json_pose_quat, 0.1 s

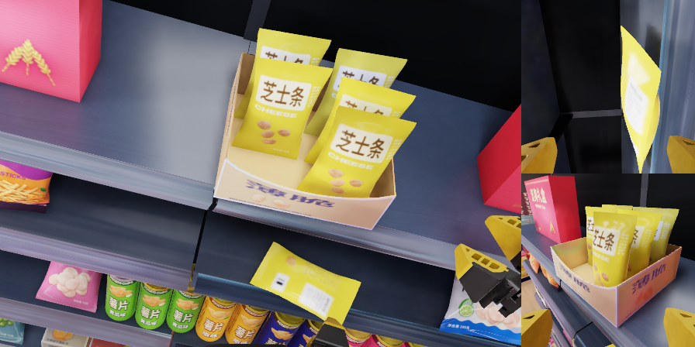R 280 -212 428, 65 76 -1, 76 -65 -1, 69. L 286 -125 60, 99 -9 -4, -4 2 -100, 68. Camera -174 155 984, 64 -10 -76, 13 -96 24
{"right": {"position": [0.280, -0.212, 0.428], "rotation": [0.301, -0.645, -0.294, -0.638], "gripper": 0.069}, "left": {"position": [0.286, -0.125, 0.060], "rotation": [0.471, -0.482, 0.539, -0.506], "gripper": 0.068}}

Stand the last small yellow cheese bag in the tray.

{"right": {"rotation": [0.301, -0.646, -0.294, -0.638]}, "left": {"position": [0.301, -0.113, 0.023], "rotation": [0.413, -0.423, 0.585, -0.555], "gripper": 0.069}}
